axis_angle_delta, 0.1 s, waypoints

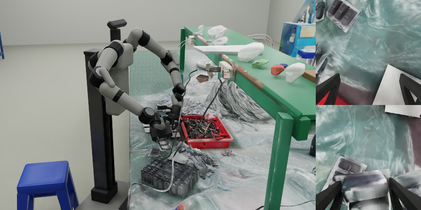R 358 -235 79, -16 52 -84, 83 53 17, 59. L 348 -75 72, -12 -61 -78, -72 59 -35, 79. Camera 900 -1702 840, -34 88 -34, 93 36 0

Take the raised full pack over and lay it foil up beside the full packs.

right position: 0.0 1.9 2.3; rotation: 0.96 0.08 -0.28 18.4; gripper: 5.4
left position: 0.2 -0.9 1.0; rotation: -0.86 0.32 0.41 16.9; gripper: 8.0
